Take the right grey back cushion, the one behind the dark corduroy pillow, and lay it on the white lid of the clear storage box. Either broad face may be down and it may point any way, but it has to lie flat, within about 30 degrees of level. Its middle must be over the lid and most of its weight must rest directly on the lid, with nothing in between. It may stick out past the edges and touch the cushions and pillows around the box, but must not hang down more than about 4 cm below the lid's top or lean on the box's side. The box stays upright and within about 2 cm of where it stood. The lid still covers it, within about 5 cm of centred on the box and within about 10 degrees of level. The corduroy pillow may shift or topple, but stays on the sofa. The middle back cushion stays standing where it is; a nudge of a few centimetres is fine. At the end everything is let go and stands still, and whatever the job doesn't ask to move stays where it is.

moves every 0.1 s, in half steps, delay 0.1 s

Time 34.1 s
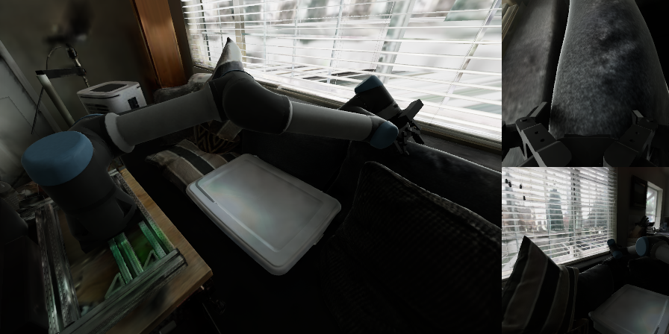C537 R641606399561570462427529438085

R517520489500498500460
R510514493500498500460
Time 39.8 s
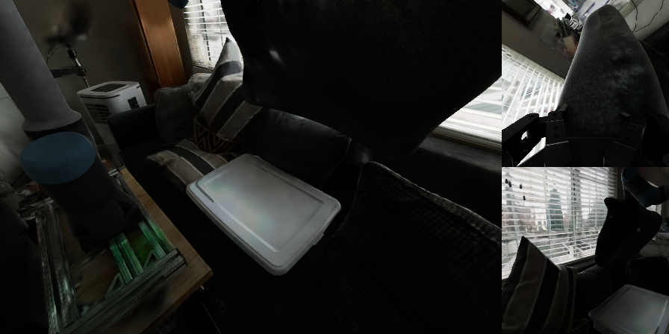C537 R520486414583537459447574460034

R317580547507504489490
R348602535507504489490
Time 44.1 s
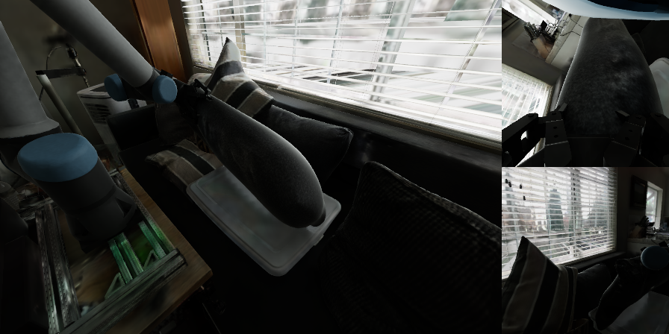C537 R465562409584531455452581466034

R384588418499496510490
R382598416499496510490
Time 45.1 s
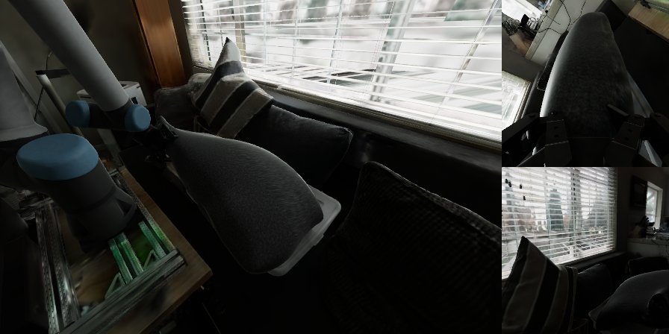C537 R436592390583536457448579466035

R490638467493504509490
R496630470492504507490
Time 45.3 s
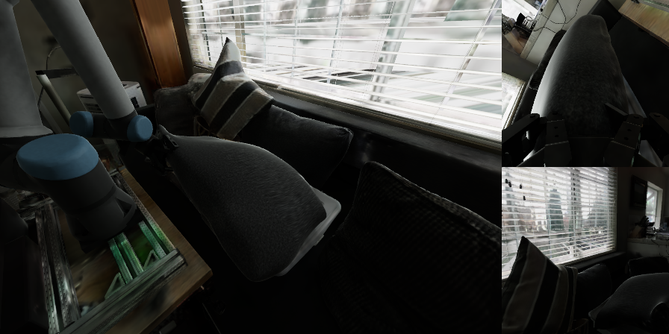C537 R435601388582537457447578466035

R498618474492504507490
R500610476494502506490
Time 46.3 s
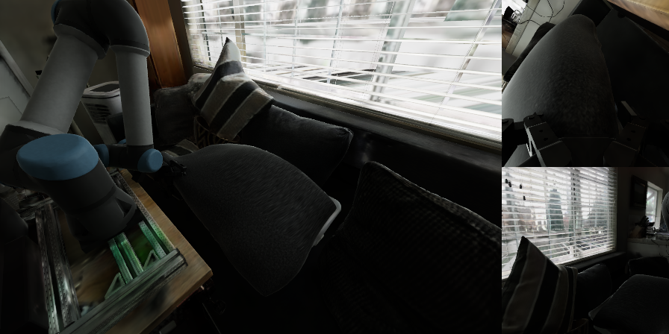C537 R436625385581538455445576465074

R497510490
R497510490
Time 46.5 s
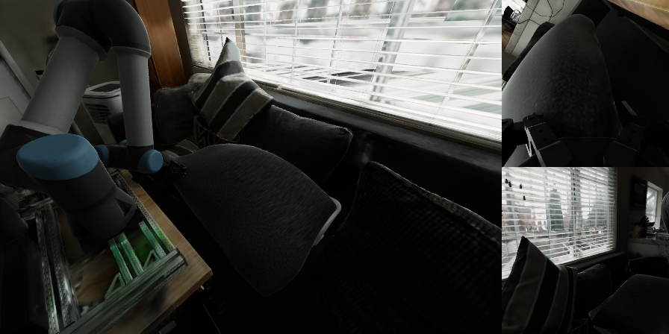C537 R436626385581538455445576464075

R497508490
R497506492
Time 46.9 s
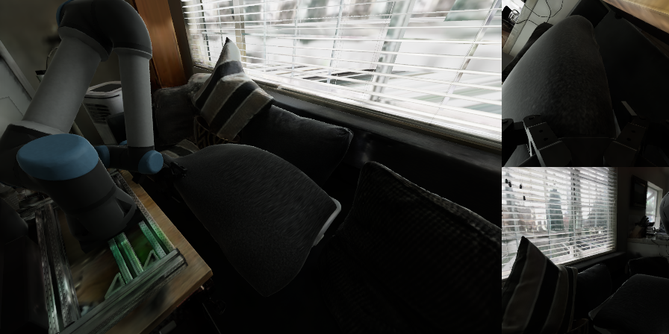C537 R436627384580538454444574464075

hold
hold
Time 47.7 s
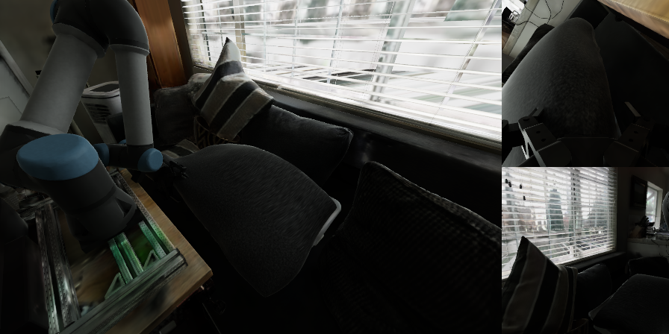C537 R435626383580538453444574464081

R481388513498496506500
R482366527495490518500
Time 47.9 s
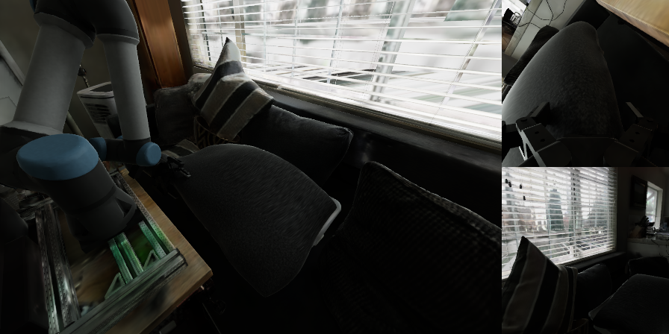C537 R434620384580538454444574464085

R485350537494484528500
R487348547493480539500
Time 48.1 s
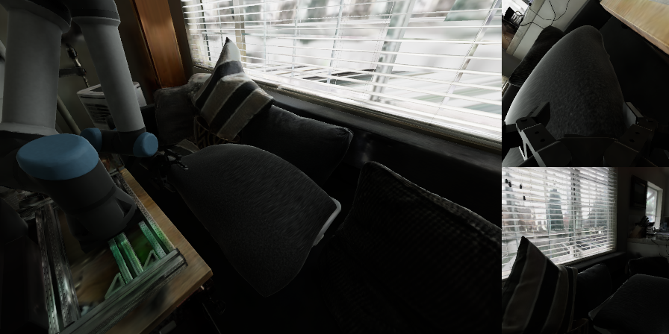C537 R433612386579540454442573463085

R492352551491476545500
R495368546493478545500
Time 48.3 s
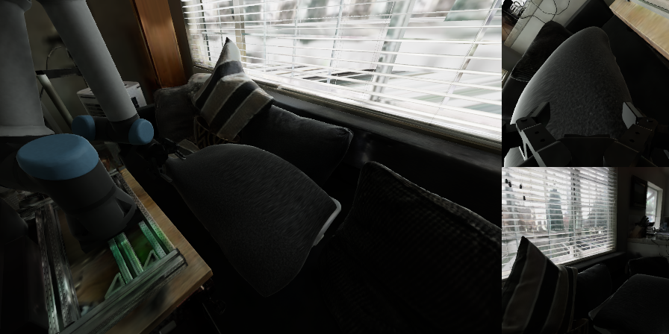C537 R433605388578544456439569460085

R497382544493480543500
R499406536494484532500
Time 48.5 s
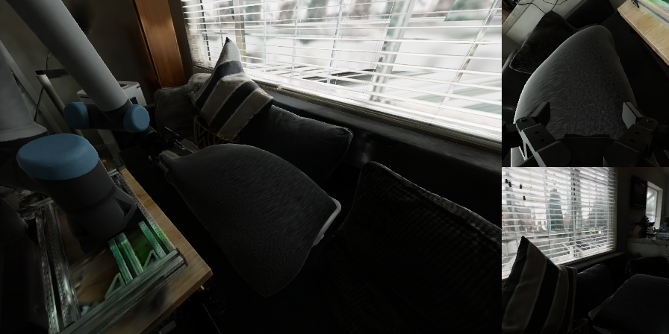C537 R432595392575552459434560455085

R498426528496488526500
R499450518497492516500
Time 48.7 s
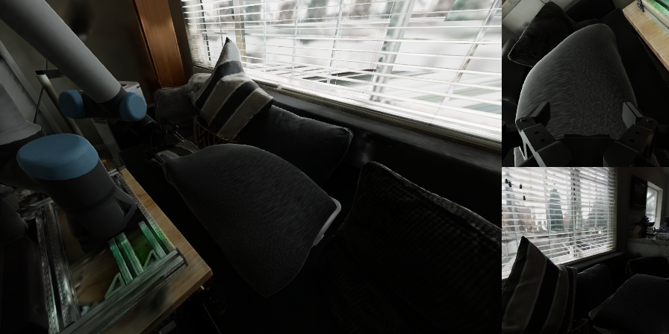C537 R432590394573556461432555453085

R499468512499496510500
R500482506
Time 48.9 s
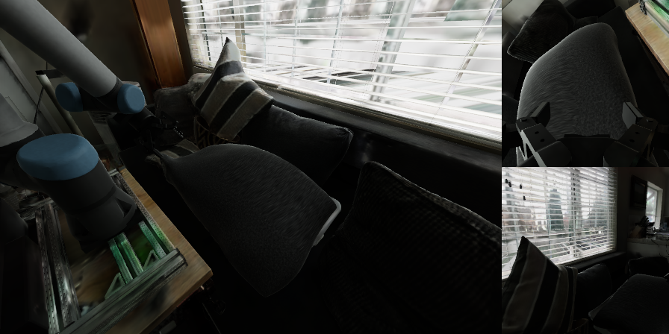C537 R432586395571559462430552450085

R500490504
R502494502
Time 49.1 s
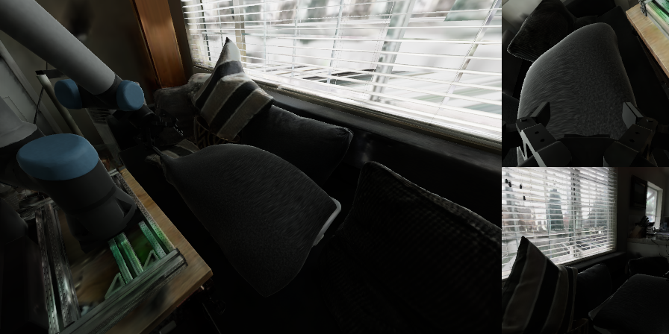C537 R432584396570561462429550450085

R502496502
hold
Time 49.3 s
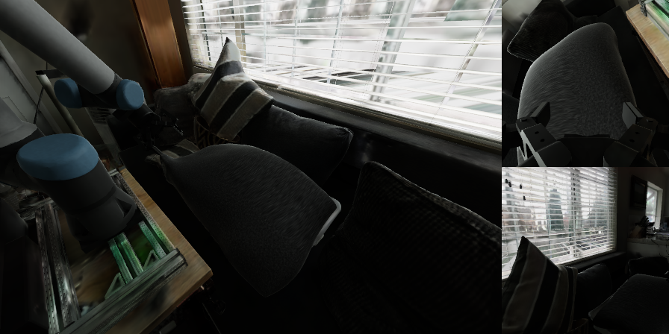C537 R432584396570561462429550450085

hold
hold
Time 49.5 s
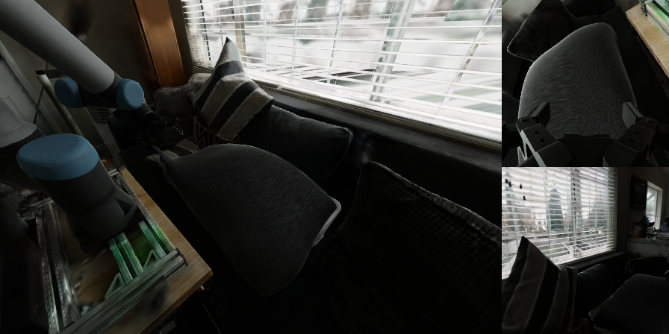C537 R432584396570561462429550450085

hold
hold
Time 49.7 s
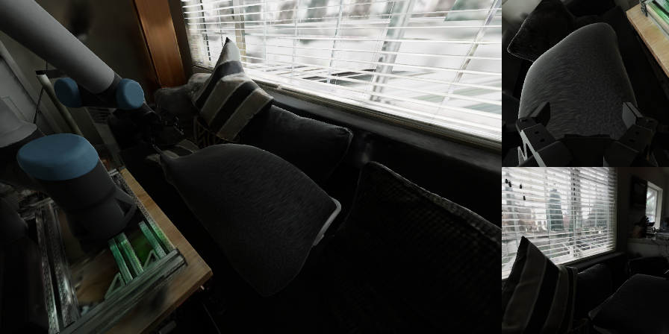C537 R432584396570561462429550450085

hold
hold
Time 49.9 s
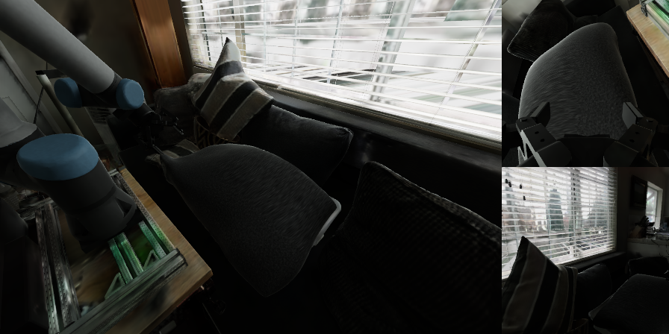C537 R432584396570561462429550450085

hold
hold
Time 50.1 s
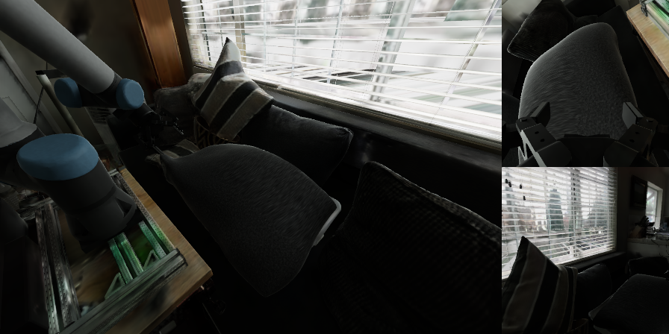C537 R432584396570561462429550450085

hold
hold
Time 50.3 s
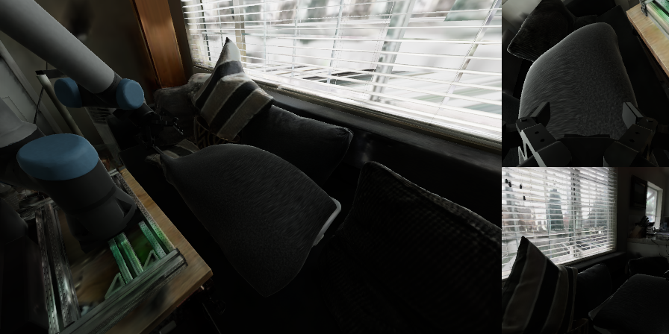C537 R432584396570561462429550450085

hold
hold
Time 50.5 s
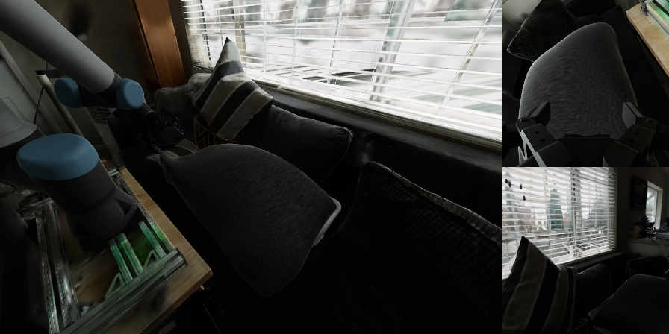C537 R432584396570561462429550450085

hold
hold
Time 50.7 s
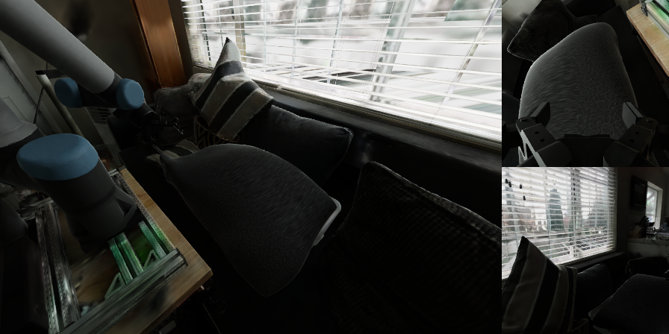C537 R432584396570561462429550450085

done
